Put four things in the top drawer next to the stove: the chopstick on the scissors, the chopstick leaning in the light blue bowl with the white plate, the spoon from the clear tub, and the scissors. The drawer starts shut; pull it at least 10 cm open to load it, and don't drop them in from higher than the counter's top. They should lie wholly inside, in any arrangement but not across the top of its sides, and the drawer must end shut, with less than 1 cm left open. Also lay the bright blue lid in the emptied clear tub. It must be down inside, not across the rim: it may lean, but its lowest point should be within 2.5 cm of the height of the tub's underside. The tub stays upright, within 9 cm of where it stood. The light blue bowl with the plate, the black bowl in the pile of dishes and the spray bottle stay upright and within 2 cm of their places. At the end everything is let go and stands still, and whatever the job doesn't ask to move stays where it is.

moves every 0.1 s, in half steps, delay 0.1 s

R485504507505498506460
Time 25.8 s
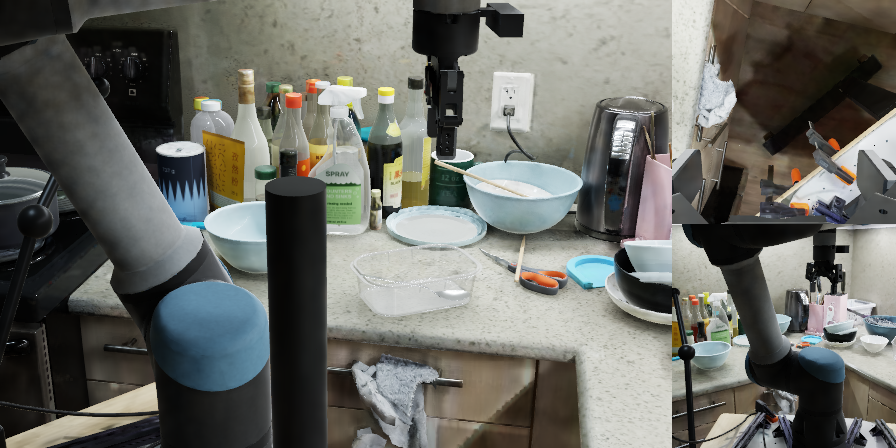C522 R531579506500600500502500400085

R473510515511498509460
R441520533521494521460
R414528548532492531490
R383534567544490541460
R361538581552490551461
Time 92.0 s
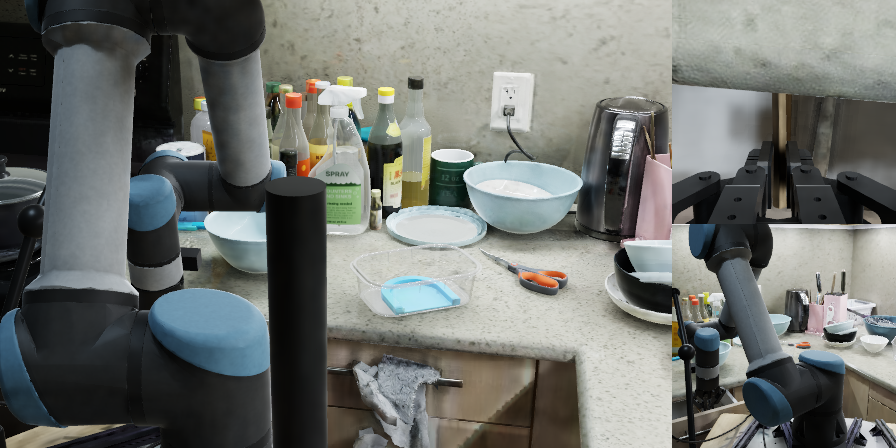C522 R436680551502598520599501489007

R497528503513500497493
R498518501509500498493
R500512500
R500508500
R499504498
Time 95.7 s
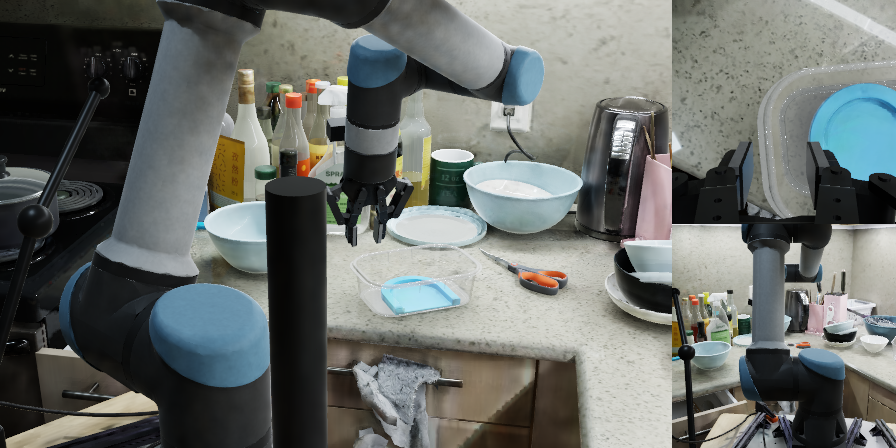C522 R514631565496597523596497528031

R711502579502470499500
R711512579502470499500
R708528579502470499500
R704540577503470497500
R688552570503472497500
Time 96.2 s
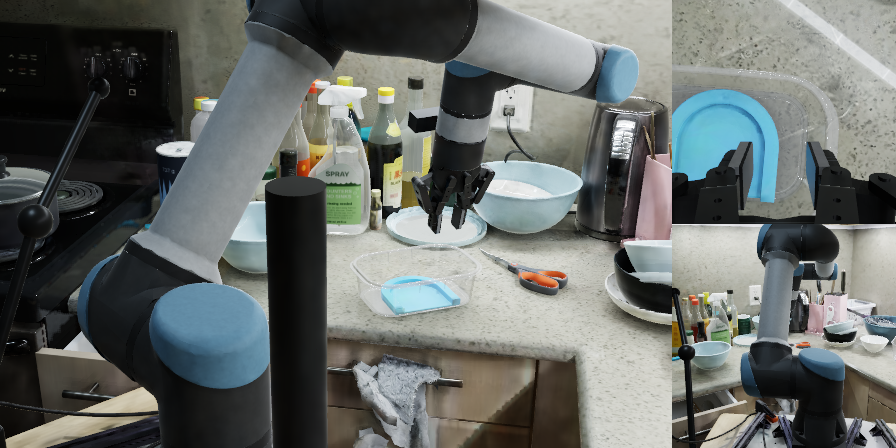C522 R549631578493597522590497544031

R673560565503474497500
R644558553502478499500
R619554543502480499500
R590544533502486499500
R569536525502488499500
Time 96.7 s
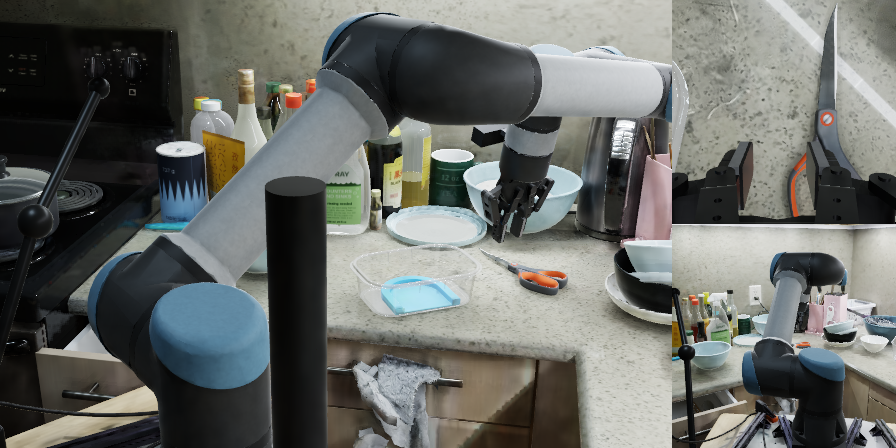C522 R571639586491597522584496554031

R551528519502492499500
R539522514502494499500
R526516509
R517510507
R510506505
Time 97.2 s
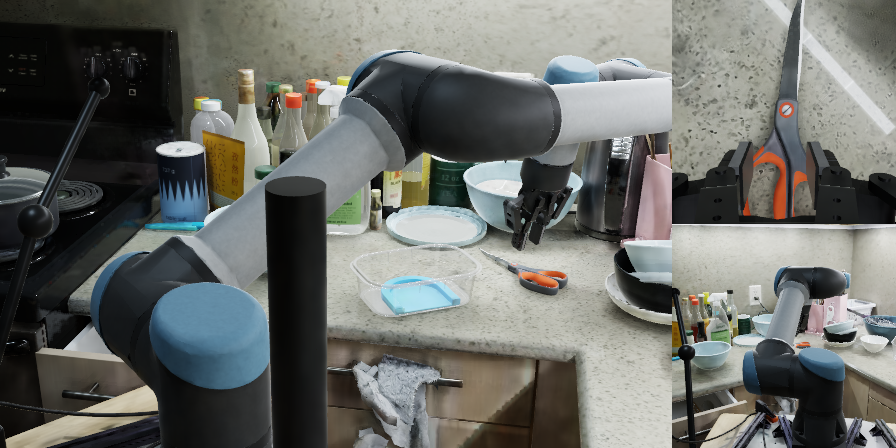C522 R579643589490597523581495558031

R505502503
hold
hold
hold
hold
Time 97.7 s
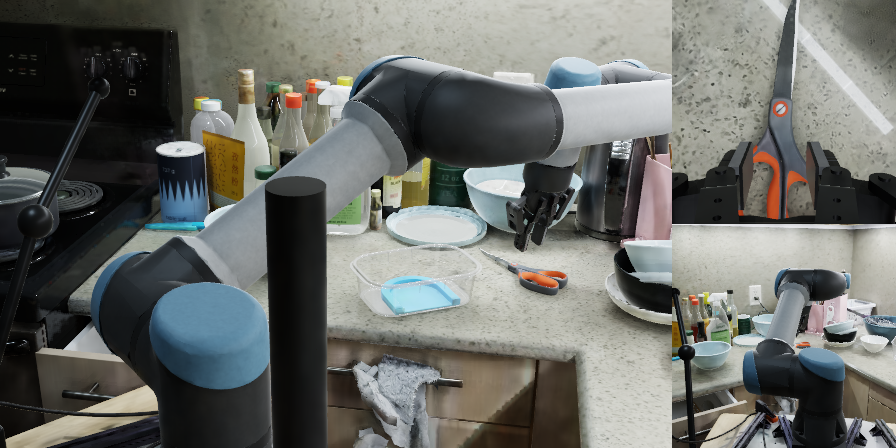C522 R579643590490597523581494558031

hold
R494512508
R489526518498502501500
R484544527498504501500
R480560535
R482562534
R485560529
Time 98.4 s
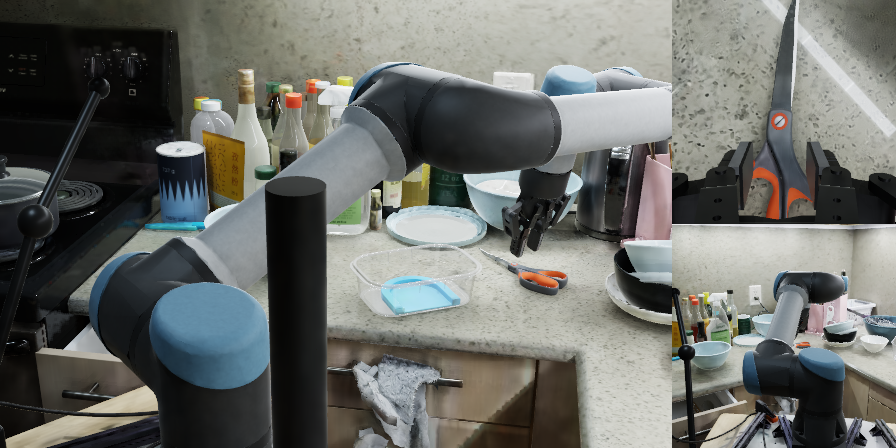C522 R578649593490597522582495557031

R489550520
R492542515
R494528511
R495518507
R495512504
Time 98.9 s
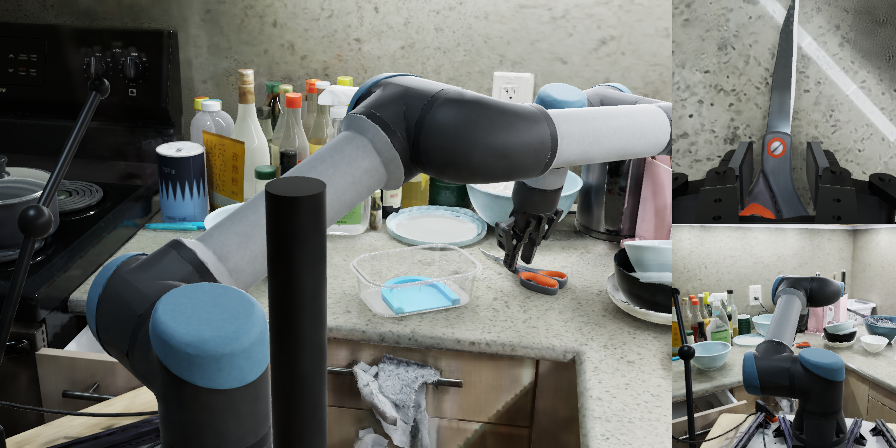C522 R576655595490597523582495557031

R497508503
R497504503
R496504501
hold
hold
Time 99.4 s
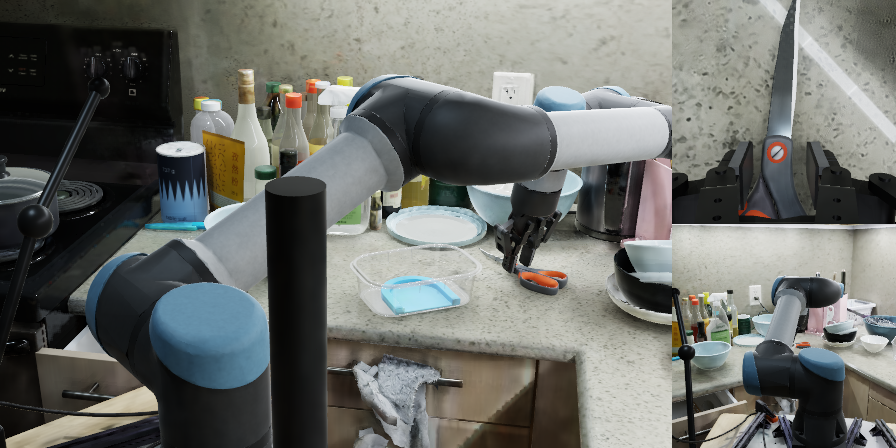C522 R576656596490597522582495557031

hold
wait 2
R502496499
R503494500
R503494500
R503494500502500499469
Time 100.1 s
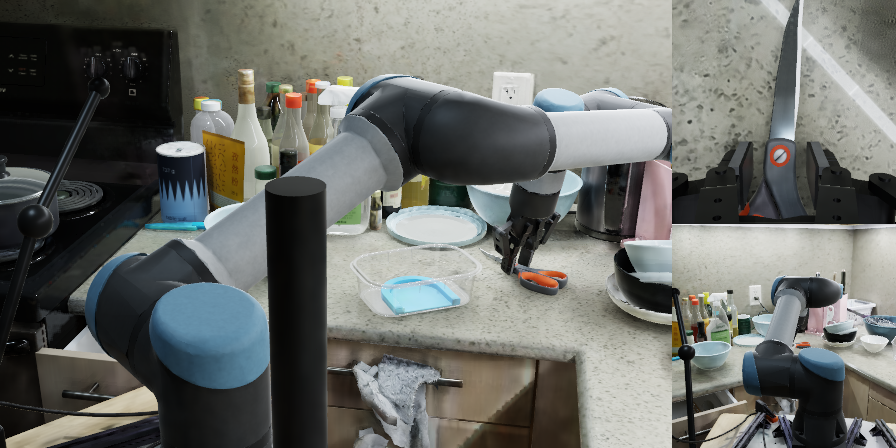C522 R576656596490597522582496557031

R503494500502500499469
R503494500502500499469
hold
R499480498501500502479
R497464500501500502479
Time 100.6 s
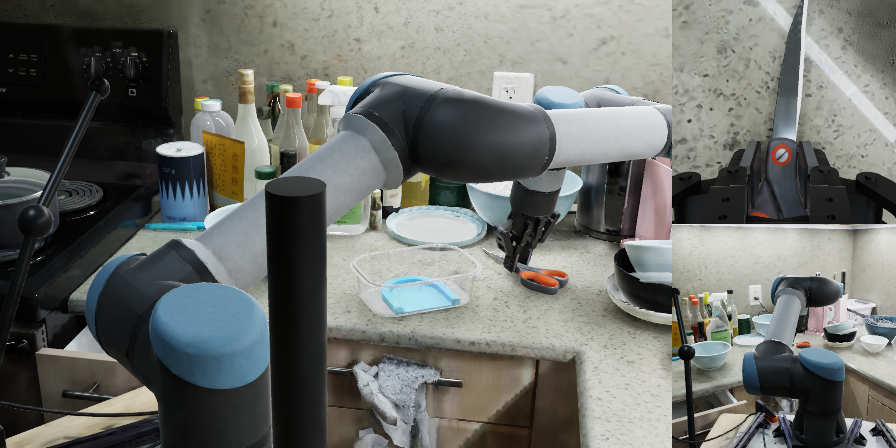C522 R576655596491597523582495557021

R490438498501500502479
R486418496
R483416496
R480422496
R482438497
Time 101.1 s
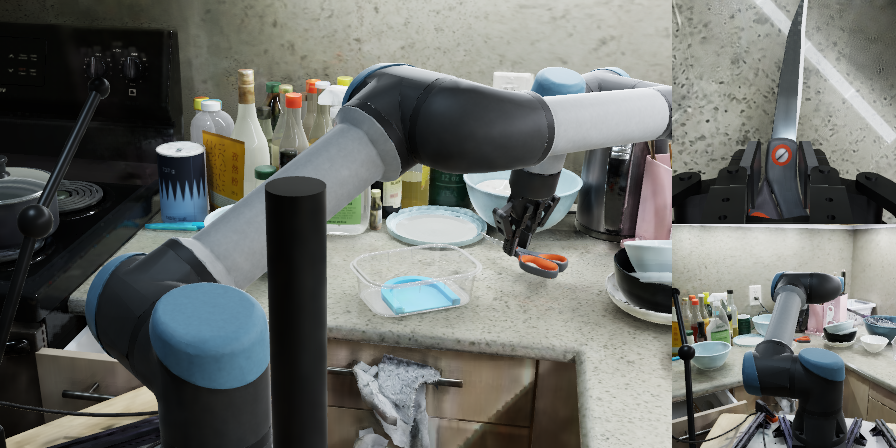C522 R575647595490597523582495557021

R482452497
R486468499
R489480499
R492490499
R493496501
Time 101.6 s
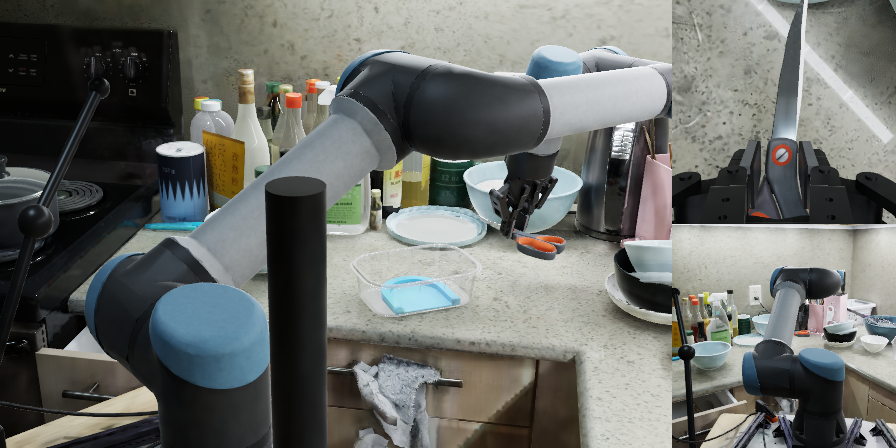C522 R573640595490597524582494557021

R493500501
R496500501
R496500501
hold
hold
hold
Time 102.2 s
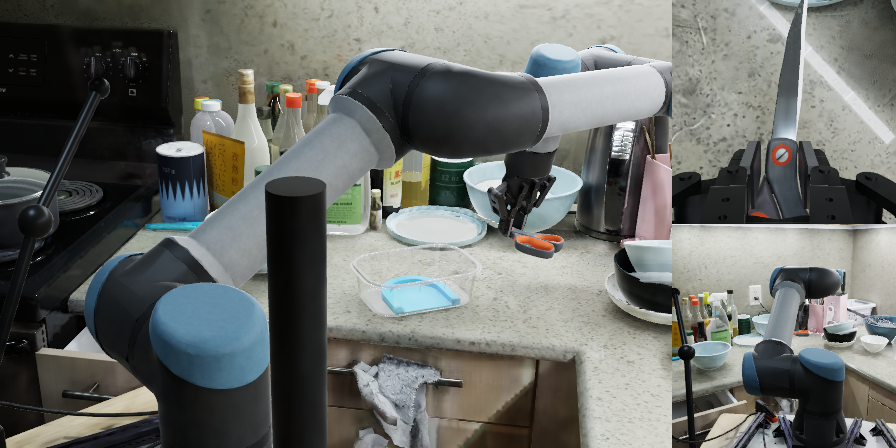C522 R572639595490597523582495557021

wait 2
R486494493
R471486488500496500490
R435468471502490499490
R405452458504482499490
R368440442507476499490
R342434430510472499490
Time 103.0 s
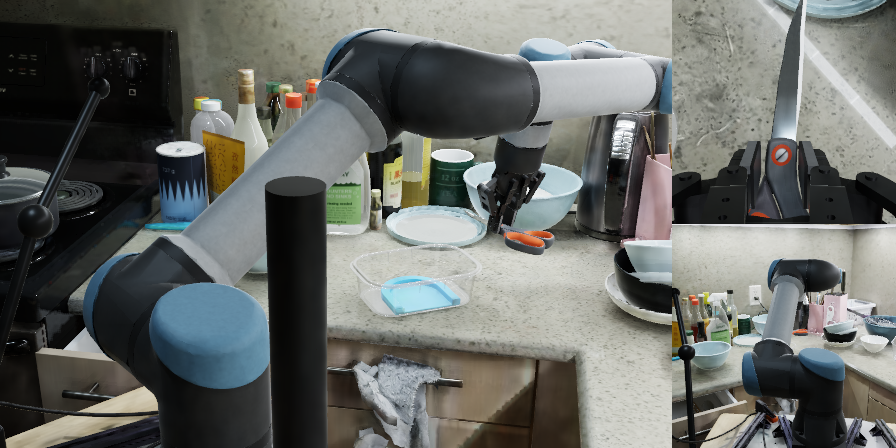C522 R566636592489597523580495559021

R320438420511470501490
R306442414511468501490
R297454411514468501490
R292462410514466501490
R290474410516466500490
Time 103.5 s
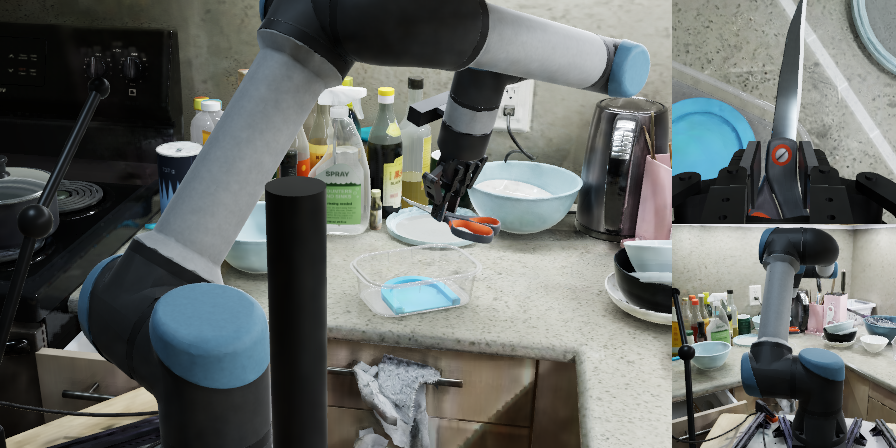C522 R540627581485595527570491571021

R288482411516466500490
R288494411516466500490
R287502412514466498490
R286512415513466497490
R286522415513466497490
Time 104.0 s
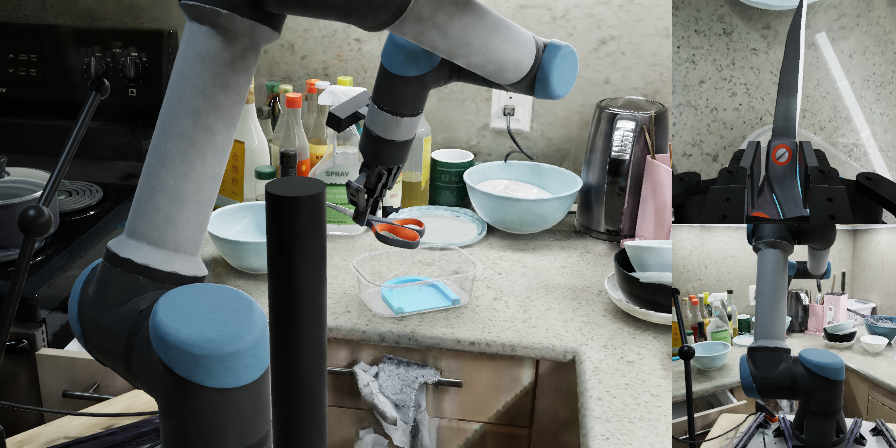C522 R508624568480593531557485581021

R287534419512466495490
R287544422510468494490
R290556428509468489490
R291564430509468489490
R295576434508470488490
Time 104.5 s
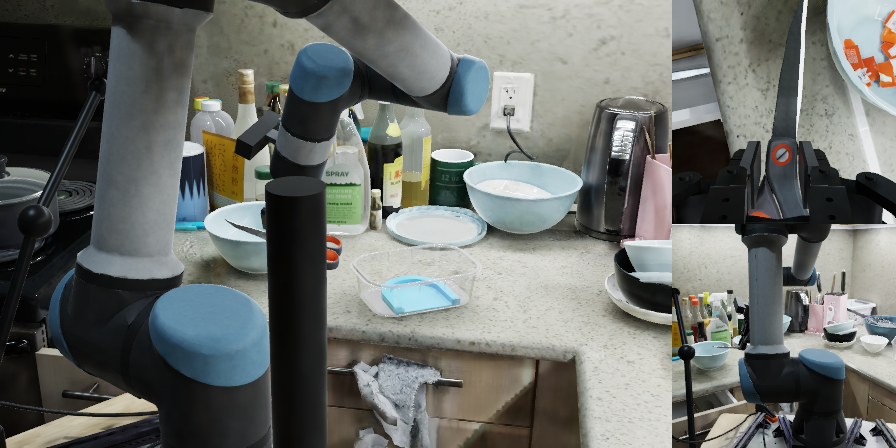C522 R473630556477592533540478589021

R298584437506470489490
R305598446505472490490
R313610455503474492490
R343616472503482495490
R372620484502488499490
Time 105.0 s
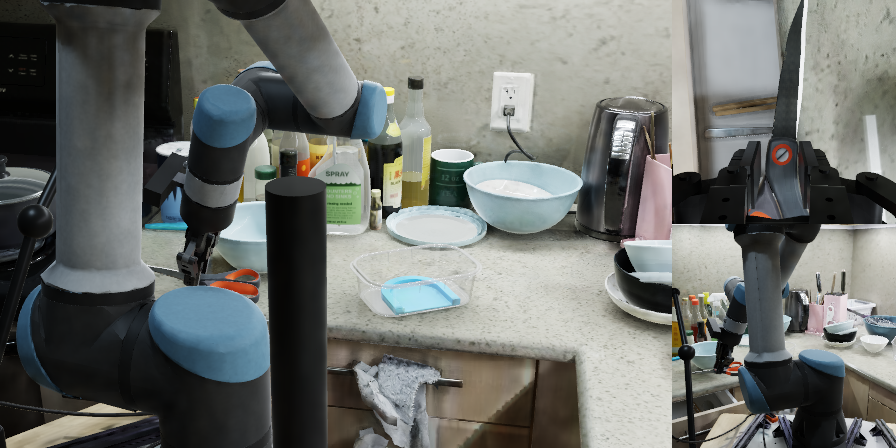C522 R443643549477592532525473593021

R410612496500494503490
R435602504500500506490
R455594510499502508490
R468586512498504510490
R476576512498506510490
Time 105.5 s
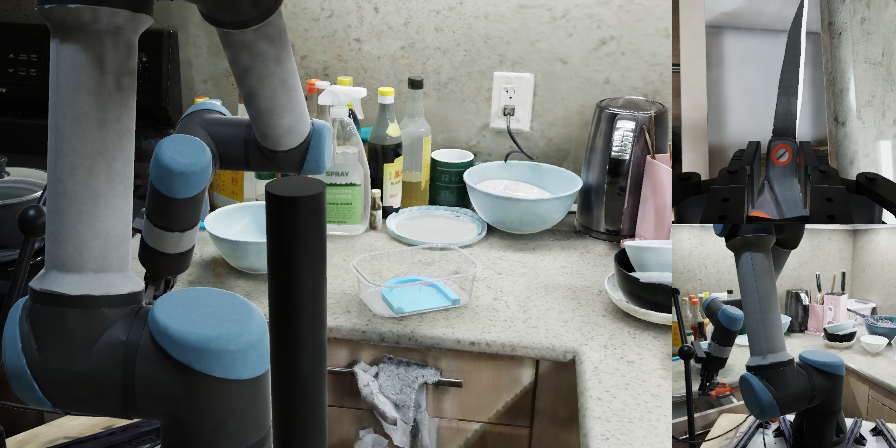C522 R432657549475591532524473593021

R482568510499506508490
R487556506498506507490
R490546504500506506490
R493534501
R496522498
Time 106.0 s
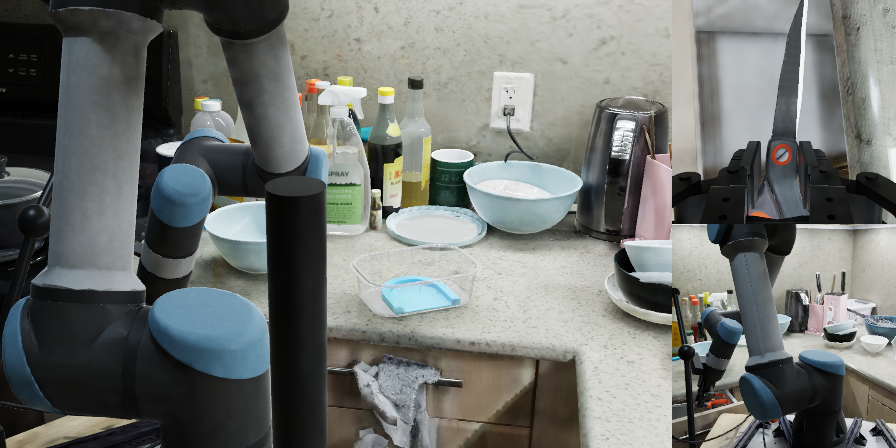C522 R429667551472590533528474593021

R497514497
R499510496
R499508496
R499506496
R499506496
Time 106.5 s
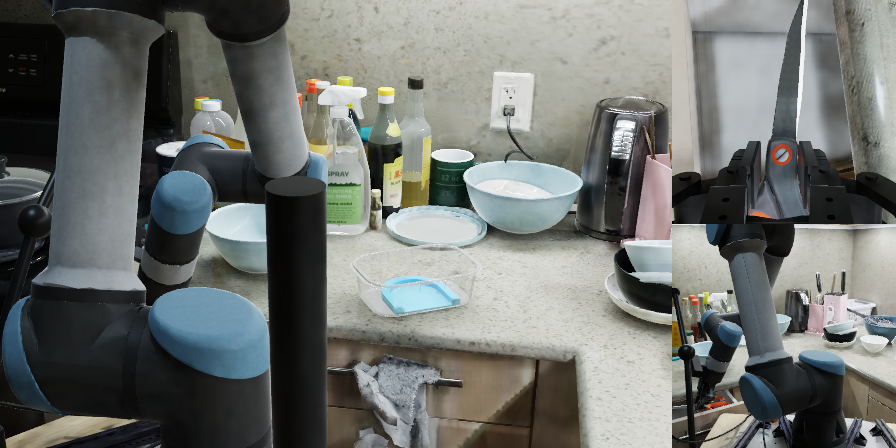C522 R429668552472590534529475592021

R499504496
hold
hold
hold
hold
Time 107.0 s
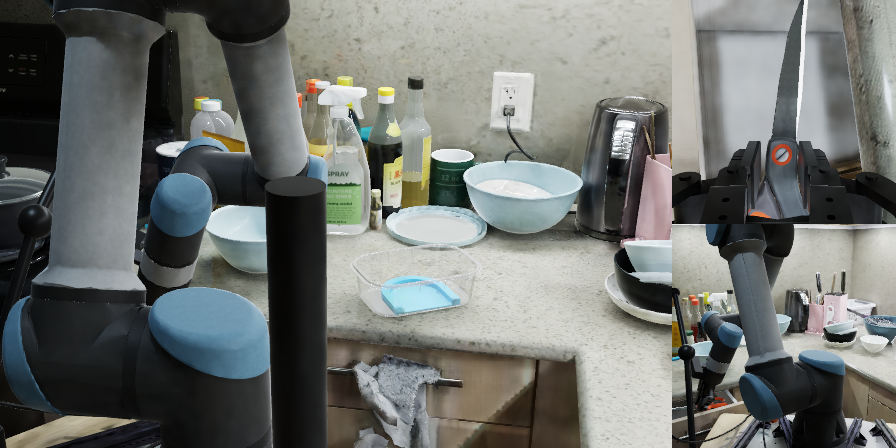C522 R429669551471590533529475592021

hold
R501498502500500500514
R501498502500500500506
R501498502500500500506
R501498502500500500506
R505484496
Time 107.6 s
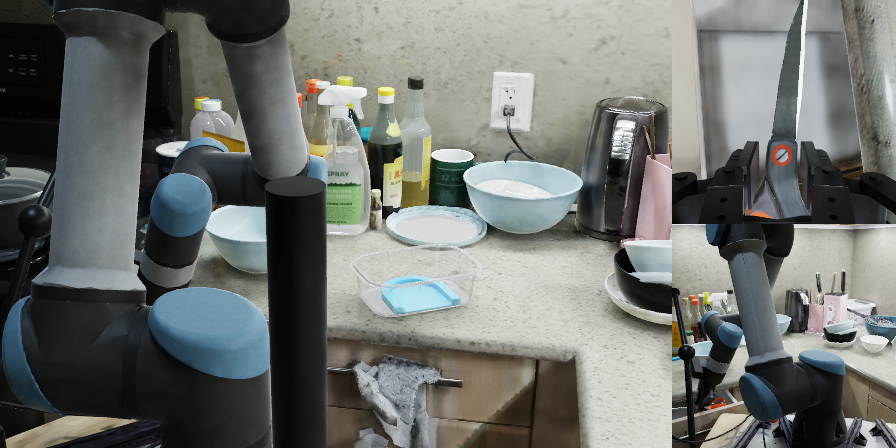C522 R429669551471590533529475593029

R509470492
R510448481499498498500
R508430467
R497428457493494492500
R487432451491490487500
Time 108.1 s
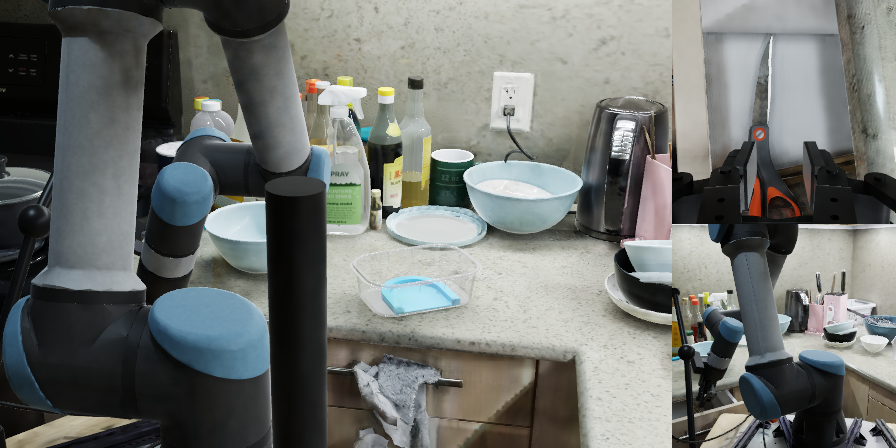C522 R430664549472590532528476593027

R481446453490488485500
R476458460490488485500
R478468469491490487500
R482476476494492490500
R487484485496494493500
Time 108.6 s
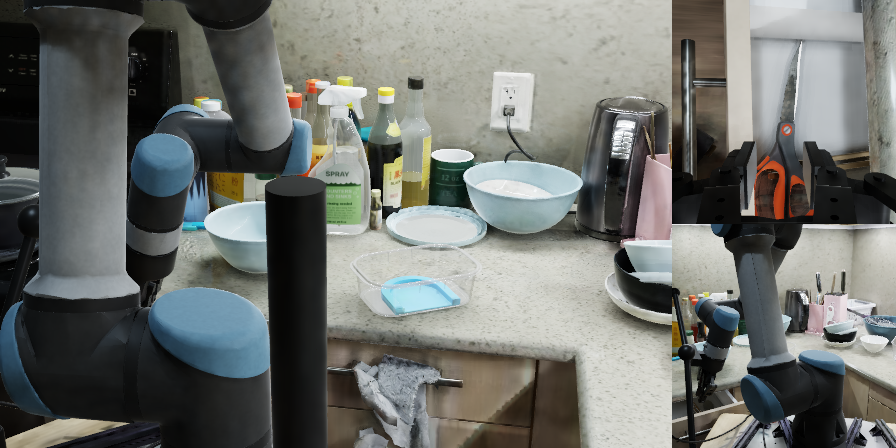C522 R427656542477594525521479596027

R491490492499496496500
R495494497
R497496500
R498496501
R500496503
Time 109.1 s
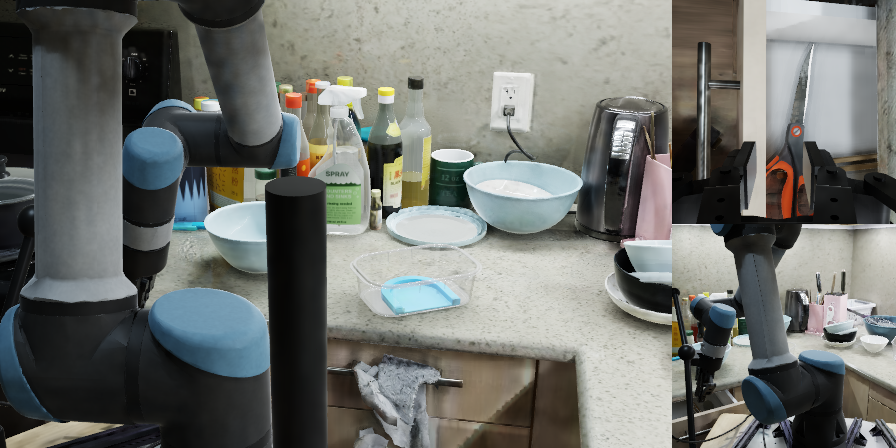C522 R426655540478594524519480596027

R500496503
hold
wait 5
R490506485497500503473
R479512473495500504473
R456524440491498511473
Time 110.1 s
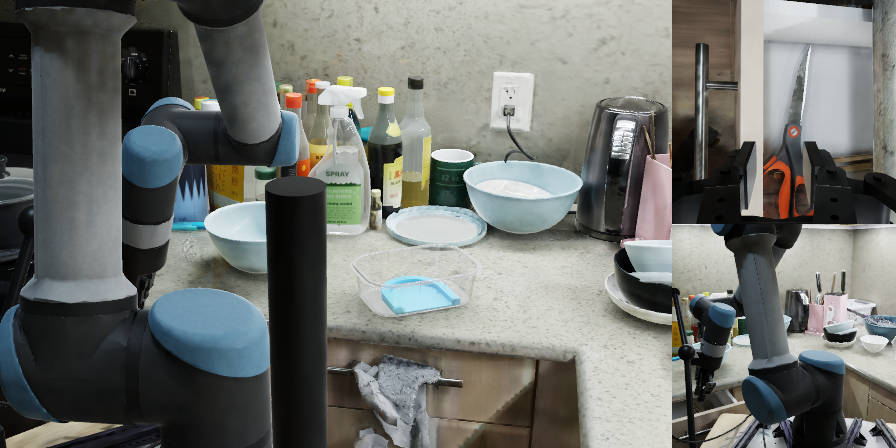C522 R425654540478594524519480596027

R434536412487498516490
R421550396483496520485
R413562387481496521500
R425578404481498514500
R439592423482500507500
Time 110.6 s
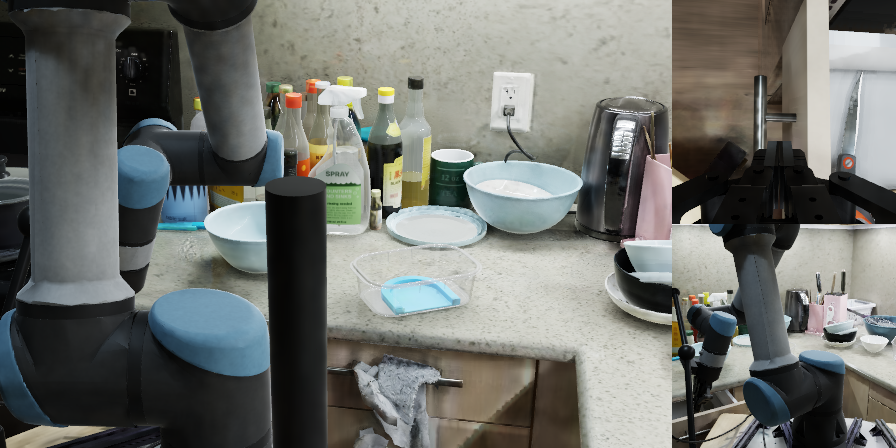C522 R416660529470594519519487597001

R456602449483500499499
R470608468485500495499
R481596487488500492499
R490582501491500492499
R496558514495500494499
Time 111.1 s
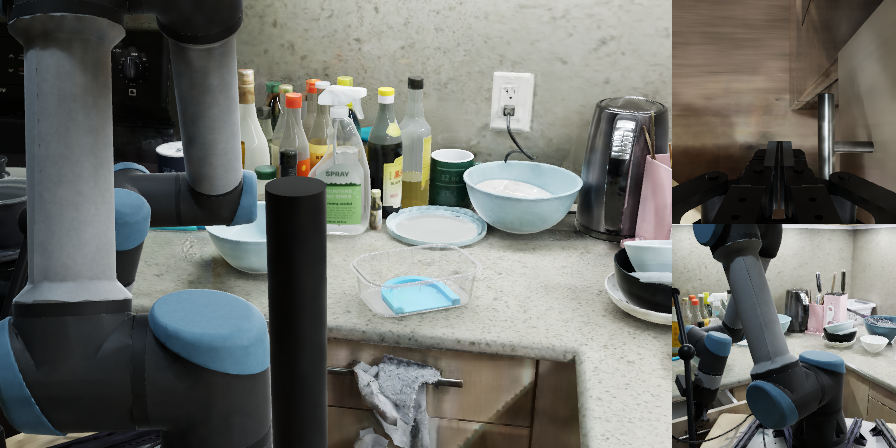C522 R410673522470595511519495598001

R501538523
R504524526502500496499
R505514530506500498499
R506508534512500495499
R507506539517500496499
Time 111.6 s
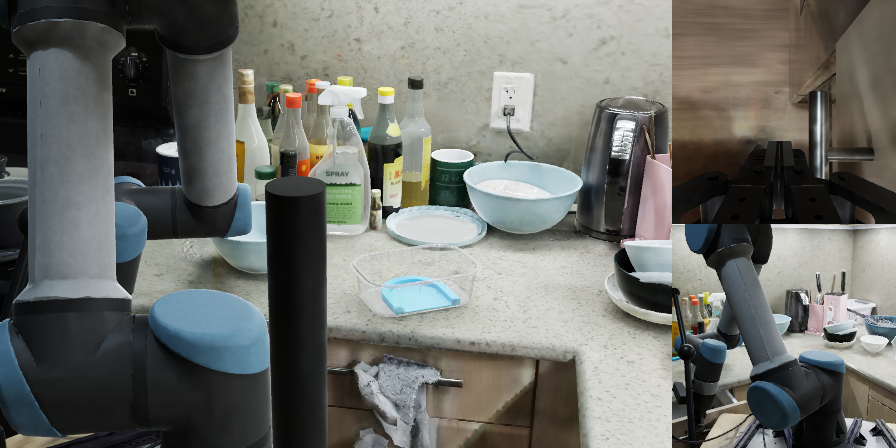C522 R410679526472595511519494598001

R510506545523500493499
R510504552529502491499
R510504555533502490499
R512504556535502488499
R512502556536502490499
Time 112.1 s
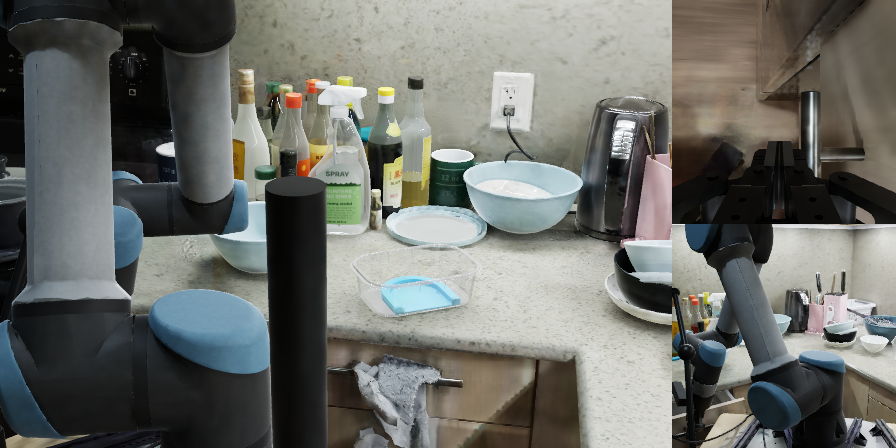C522 R411680532476594522519482597001

R513502558536500490499
R513502558536500490499
R513502558536502490499
R513502558535502488499
R510502557535502488499
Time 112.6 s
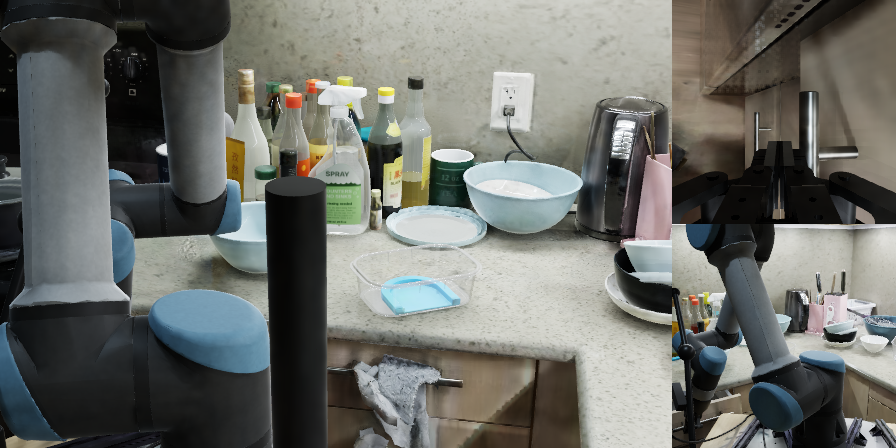C522 R413680542482589541518462591001

R512500563536502490499
R514500568536502490499
R514500568532502491499
R514502562529502491499
R510504552525500492499
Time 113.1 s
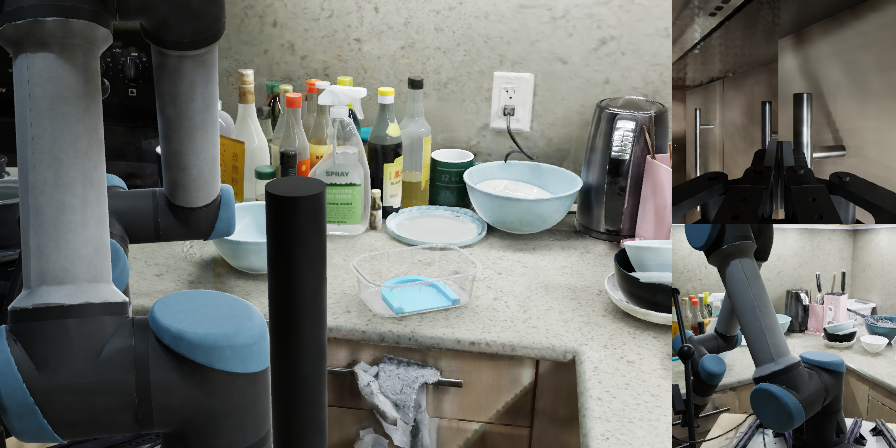C522 R414680551486582556517446583001

R510504545522500494499
R509504537519500494499
R508502533517500496499
R506502529515500495499
R507502526513500497499
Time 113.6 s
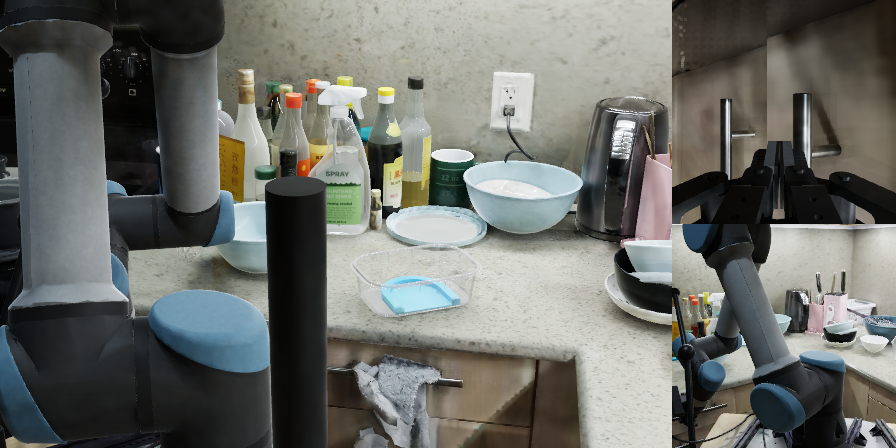C522 R416680558489575565515436576001

R506502519509500498499
R503502513506500498499
R503502503
R500502494
R498500486
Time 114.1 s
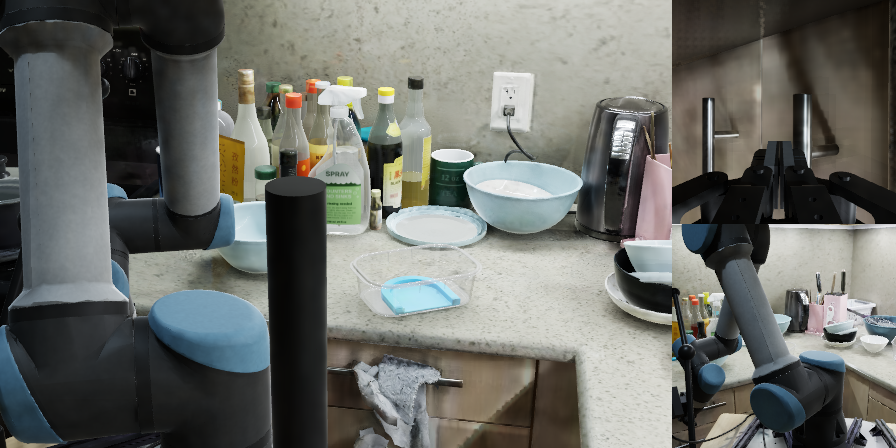C522 R416680560490573568514434574001

R498498476
R497498479
R497500481
R500500487
R501502492
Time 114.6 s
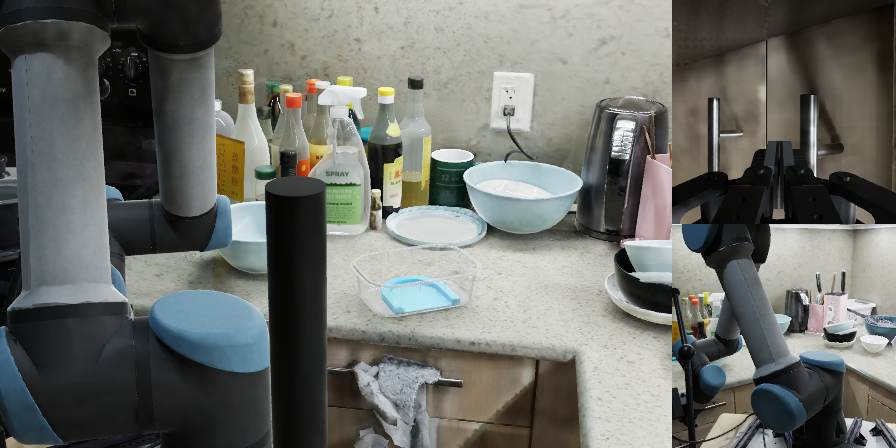C522 R416680558490573568514433573001

R500502494
R500502494
R500502494
hold
hold
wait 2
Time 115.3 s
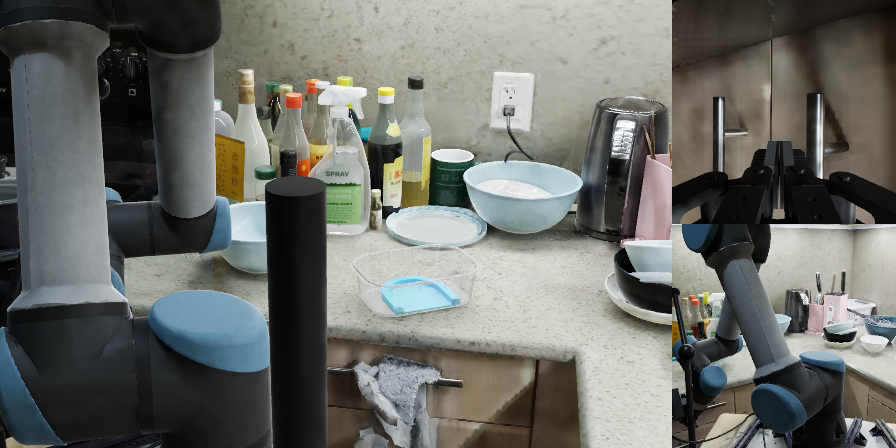C522 R416680557490573568514433573001

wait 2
R501494492500500500540
R500490482500500500540
R508486472494498505540
R515482468488494510540
R529456451474490519540
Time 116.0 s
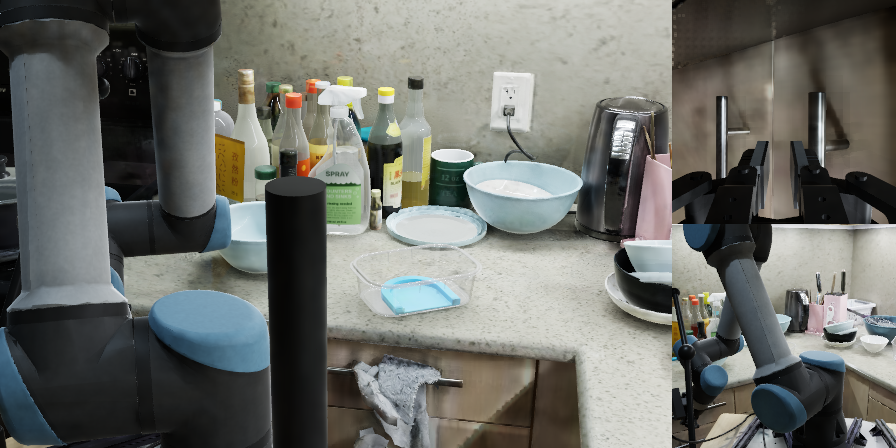C522 R416679555489573567514434574028

R541430438461488526540
R552396431447490525529
R558366429437494522529
R554364440438498517519
R547366454444502512505
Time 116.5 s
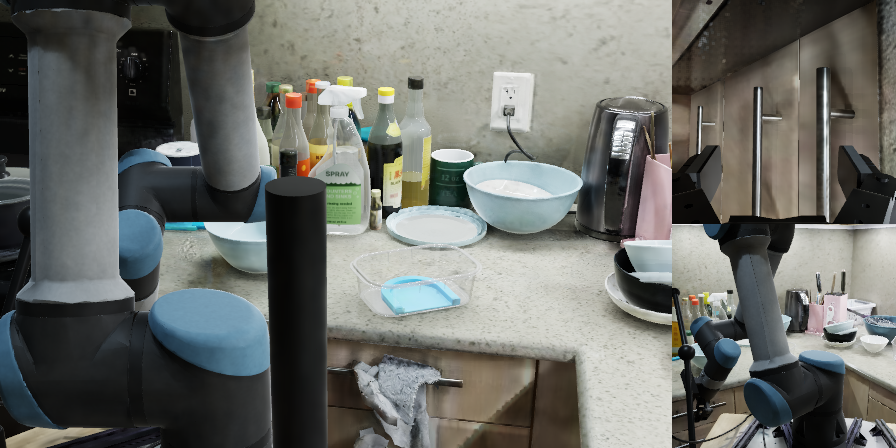C522 R422668547479584550516453587067

R536388469454502505500
R527408479463502503500
R519430486473502499500
R513446491479502500500
R510464496486502499500
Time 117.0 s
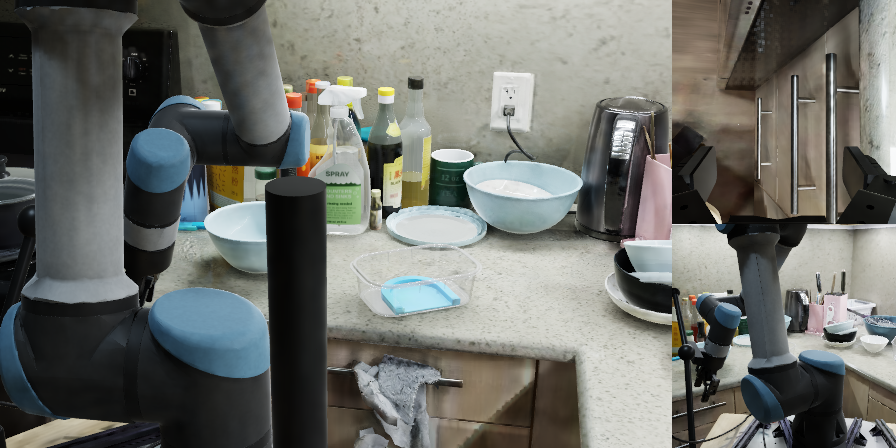C522 R427652541476593529518475595070

R507478499492502499500
R504486502
R503492503
R503496503
R501496504
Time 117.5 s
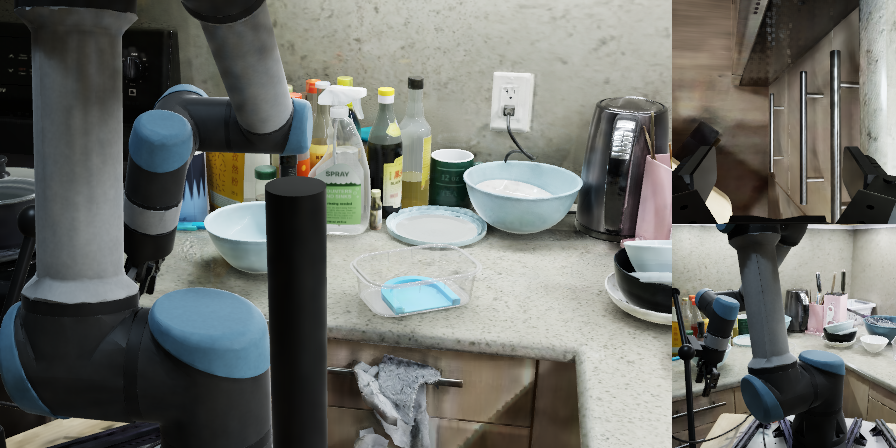C522 R428649540477594524519480596070

R501498504
R501498504
hold
hold
hold
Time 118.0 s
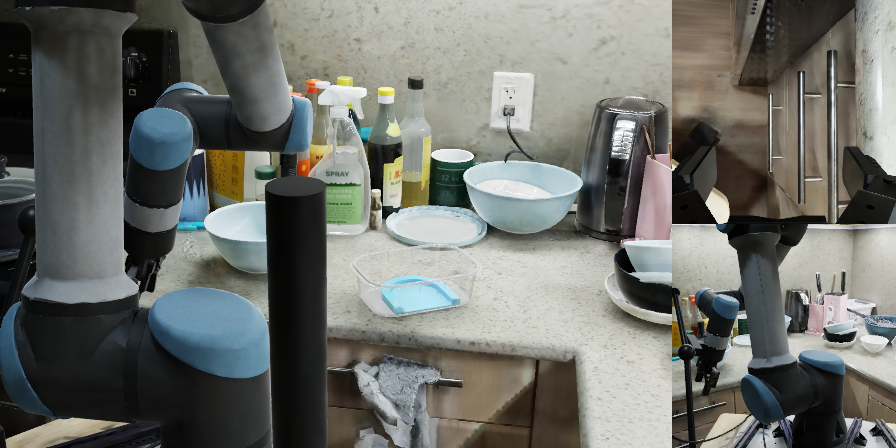C522 R428648541477594525519480596070

hold
hold
hold
hold
hold
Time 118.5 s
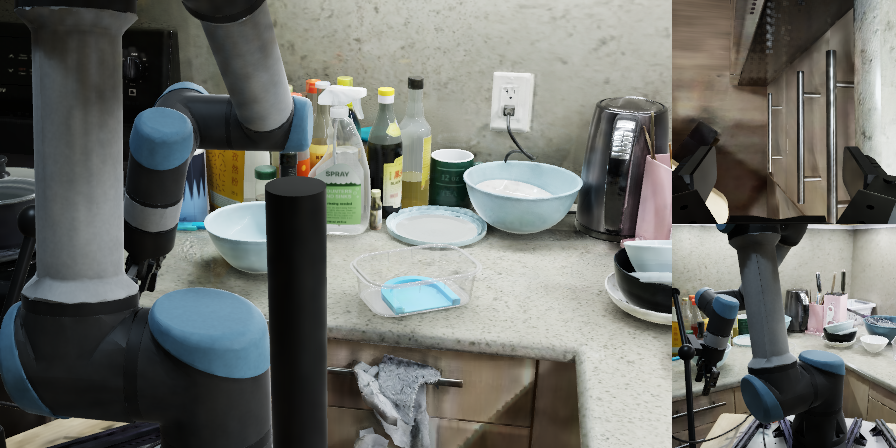C522 R428648541477594525519480596070

hold
hold
hold
hold
hold
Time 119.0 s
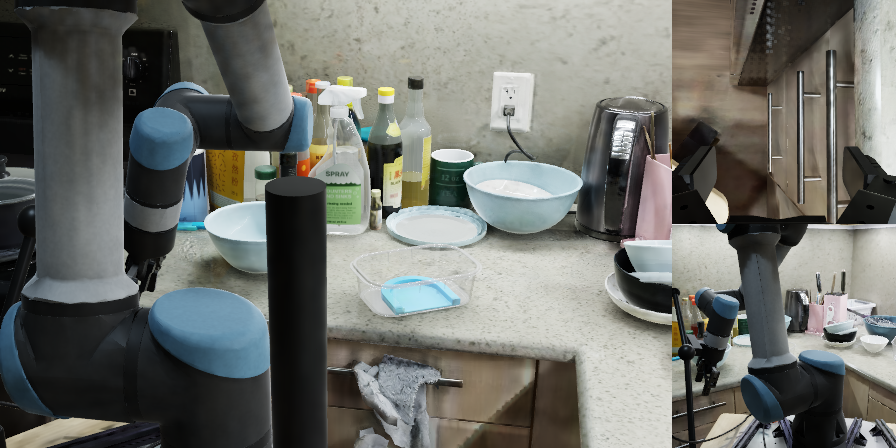C522 R428648541477594525519480596070

hold
hold
hold
hold
hold
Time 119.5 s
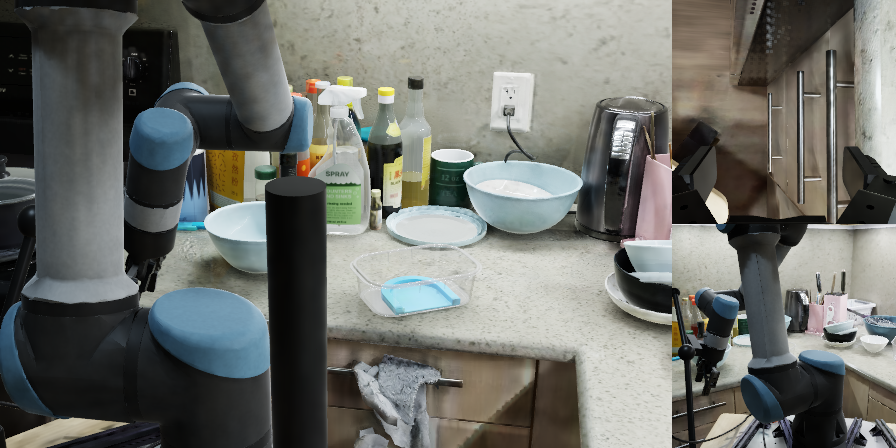C522 R428648541477594525519480596070

done
